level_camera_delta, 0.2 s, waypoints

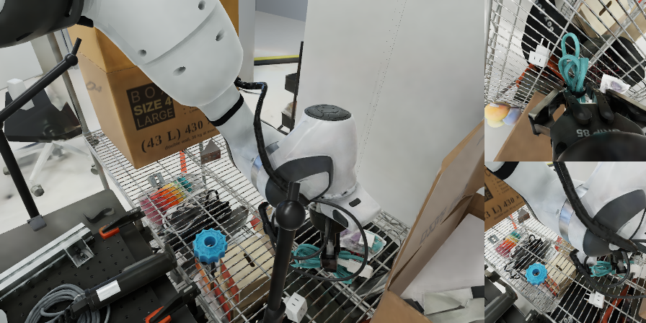R 188 555 387, 16 99 -5, 26 1 97, 42. Camera 626, 0 61 80, 100 0 0

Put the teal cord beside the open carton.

R508533498502508503460
